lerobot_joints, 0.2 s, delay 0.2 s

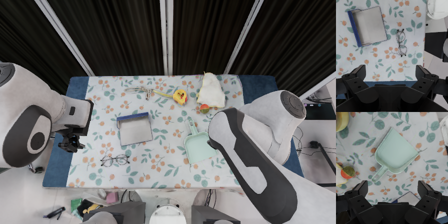R joints 1 -24 1 -159 27 137 55, 381 -188 204, 7 31 -95, -89 45 8, 85. L joints 0 -41 1 -154 1 113 45, 331 259 307, 1 0 -100, -100 -1 -1, 85. Camera 173 -44 871, 39 5 -92, 6 -100 -3
{"right_j1.pos": 1.4, "right_j2.pos": -23.6, "right_j3.pos": 0.6, "right_j4.pos": -158.6, "right_j5.pos": 27.3, "right_j6.pos": 136.7, "right_j7.pos": 55.1, "right_grip.pos": 100, "left_j1.pos": 0.4, "left_j2.pos": -41.5, "left_j3.pos": 0.8, "left_j4.pos": -153.7, "left_j5.pos": 0.7, "left_j6.pos": 112.9, "left_j7.pos": 45.2, "left_grip.pos": 100}

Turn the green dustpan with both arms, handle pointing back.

{"right_j1.pos": 2.6, "right_j2.pos": -10.0, "right_j3.pos": 0.3, "right_j4.pos": -161.8, "right_j5.pos": 48.4, "right_j6.pos": 156.0, "right_j7.pos": 62.0, "right_grip.pos": 100, "left_j1.pos": 0.4, "left_j2.pos": -41.5, "left_j3.pos": 0.8, "left_j4.pos": -153.7, "left_j5.pos": 0.7, "left_j6.pos": 112.9, "left_j7.pos": 45.2, "left_grip.pos": 100}
